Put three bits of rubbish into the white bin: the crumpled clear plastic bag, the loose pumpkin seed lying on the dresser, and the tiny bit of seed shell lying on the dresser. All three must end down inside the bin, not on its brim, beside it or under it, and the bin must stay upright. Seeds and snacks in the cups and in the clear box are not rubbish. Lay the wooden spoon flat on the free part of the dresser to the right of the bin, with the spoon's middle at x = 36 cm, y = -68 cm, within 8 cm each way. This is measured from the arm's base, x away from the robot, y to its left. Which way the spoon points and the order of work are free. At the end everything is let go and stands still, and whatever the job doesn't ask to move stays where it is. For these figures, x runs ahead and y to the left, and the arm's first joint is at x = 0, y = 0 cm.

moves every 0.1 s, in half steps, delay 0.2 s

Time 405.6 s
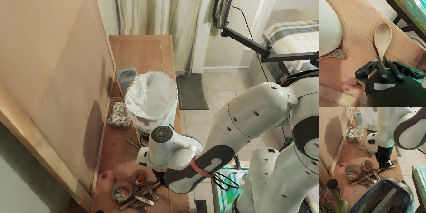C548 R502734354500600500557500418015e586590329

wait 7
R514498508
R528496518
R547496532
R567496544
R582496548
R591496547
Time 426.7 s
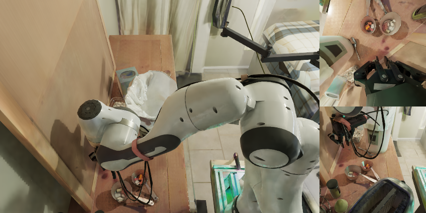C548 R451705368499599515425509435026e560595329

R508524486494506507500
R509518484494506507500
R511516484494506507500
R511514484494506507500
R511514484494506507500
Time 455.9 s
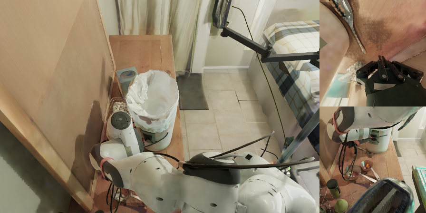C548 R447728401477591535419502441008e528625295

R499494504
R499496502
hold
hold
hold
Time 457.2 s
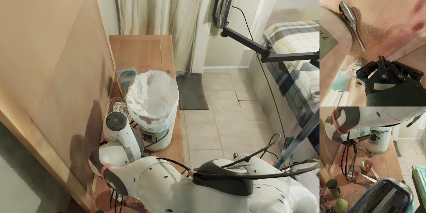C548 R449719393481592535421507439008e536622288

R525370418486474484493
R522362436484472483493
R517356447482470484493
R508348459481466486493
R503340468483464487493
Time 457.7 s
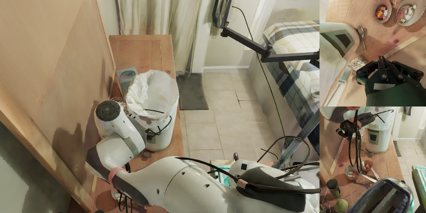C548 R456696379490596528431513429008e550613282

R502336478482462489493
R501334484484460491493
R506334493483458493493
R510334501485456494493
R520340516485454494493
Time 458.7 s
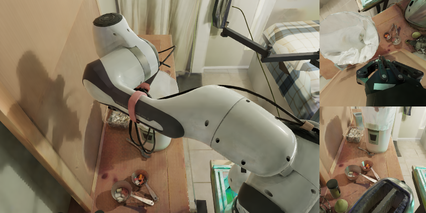C548 R473646385499600509465508407008e562598301

R517446528496472501493
R522452533498472501493
R534452543498472501493
R522456531499476504493
R523464536499476504493
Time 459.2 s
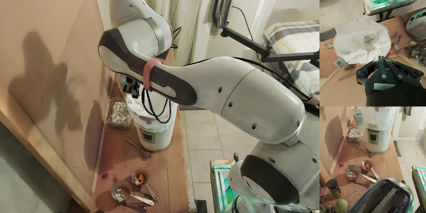C548 R483641395501600503477503403008e566595310

R528470539499476504493
R537474546499474504493
R523476536501478504493
R523492536501480504493
R525506536501480504493
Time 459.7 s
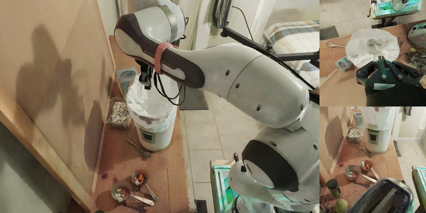C548 R493640405501600499486500401008e568593315

R532518540503480503493
R518510532505482504493
R500528523509486507493
R484546514510488507493
R479564509510490507493
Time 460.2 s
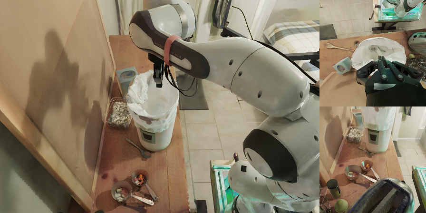C548 R502647411502600495492495400008e569593318

R476548504510490507493
R473550499512492508493
R469552499512492508493
R468558497512494508493
R468546497512494510493
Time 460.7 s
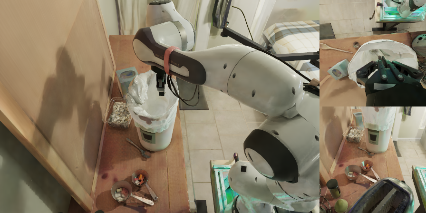C548 R503661412503600494494495400008e569593318

R469540499512494510493
R468530501512494510493
R468524503512496510493
R466516503511496512493
R465510505511496512493
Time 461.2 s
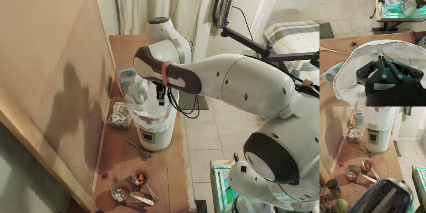C548 R503673411505600495495495400008e569593317

R467502505511496512493
R467498507511496512493
R467496507511496512493
R467496507511496512493
R467496507509496511493
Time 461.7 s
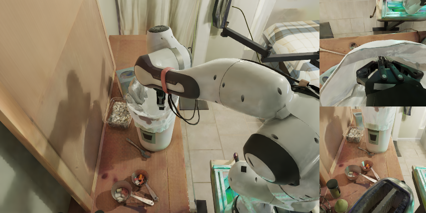C548 R504679411504600495494495400008e569593317

R467492507509496511493
R464486509509496511493
R464482509509496511493
R464478510509496511493
R466478511509496511493
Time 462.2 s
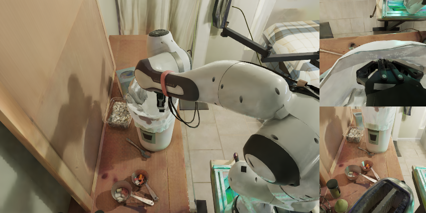C548 R504681410505600495495496400008e568593317

R466478511509496511493
R473478509508496509493
R484480506507498506493
R493484504
R497490503
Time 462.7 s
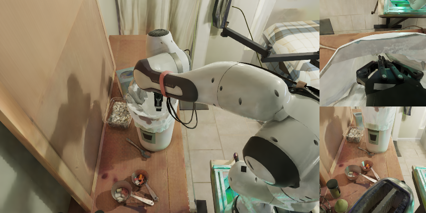C548 R500680411500600499496499400008e568593315

R499496502
hold
hold
hold
hold
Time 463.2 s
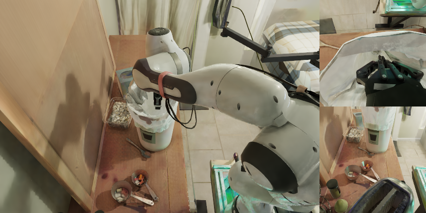C548 R500678412500600500496500400008e567594313

hold
R498502499498500499527
R498502499498500499527
R498502499498500499525
R498500499498500499515
R500500500500500500507
hold
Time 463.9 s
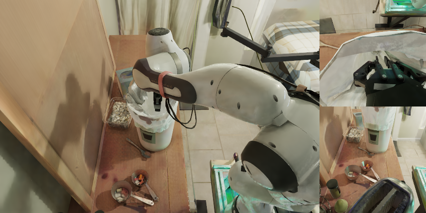C548 R499679412499600500497500400035e567594314

hold
hold
hold
hold
hold
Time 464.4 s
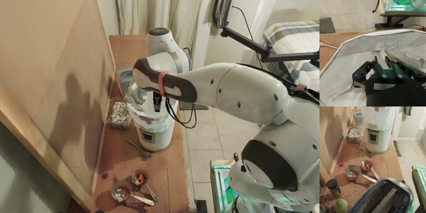C548 R499679412499600500497499400035e567594314

hold
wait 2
R502460501
R502420501
R502384499
R505364495
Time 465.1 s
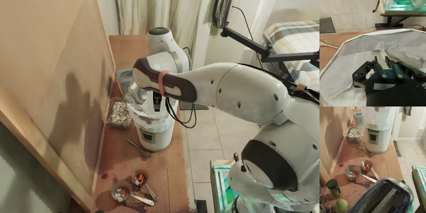C548 R499676412499600500497500400035e567594314

R504360493
R504362493
R480380482
R454398472
R442430469
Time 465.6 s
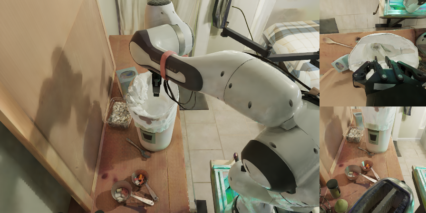C548 R498651412498600501497501400035e567594314

R445456474
R457474482494500498500
R470482487494500498500
R476486491494500498500
R480488490494500498500
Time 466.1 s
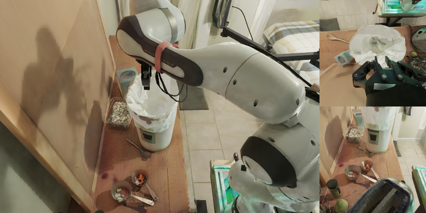C548 R489642407499600502497502400035e567593317

R480490488495502496500
R483490487
R483490487
R487490488
R492494491
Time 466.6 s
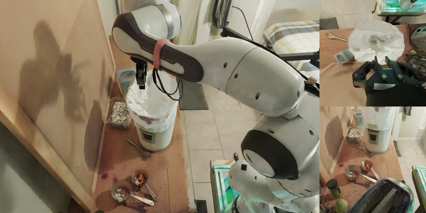C548 R485641406499600501497501400035e568593320

R498496493
R500498494
R502498494
R502498494
R500498494
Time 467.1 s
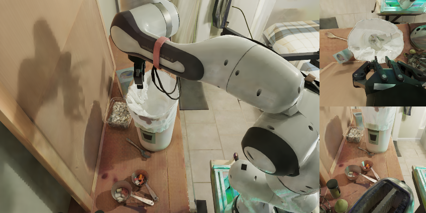C548 R484640406499600501496501400035e568593322

R499500496
hold
hold
hold
hold
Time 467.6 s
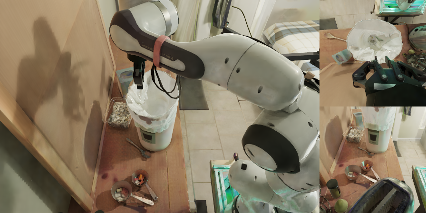C548 R484640405500600500496500400035e568593323

hold
hold
hold
hold
hold
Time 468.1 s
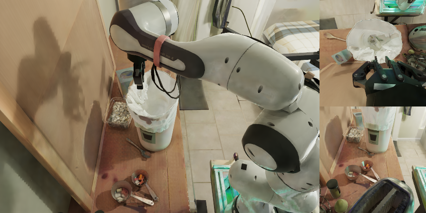C548 R484640405500600500496499400035e568593324

hold
hold
hold
hold
hold
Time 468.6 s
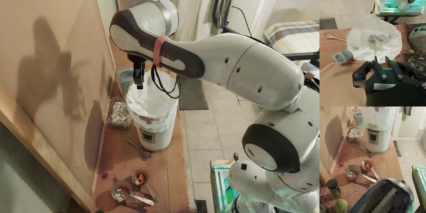C548 R484640405500600500496499400035e568593324

hold
hold
hold
hold
hold
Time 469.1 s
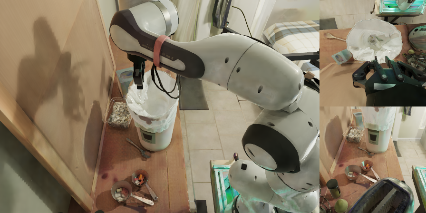C548 R484640405500600500496500400035e568593324

done
